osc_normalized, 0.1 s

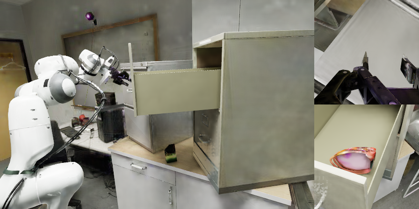R 700 232 543, 69 -42 -59, 11 86 -49, 55. Camera -170 -598 659, 80 55 -23, 56 -83 -5

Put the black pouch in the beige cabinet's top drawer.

[-0.014, -0.015, -0.186, 0.017, -0.013, -0.053, -0.27]
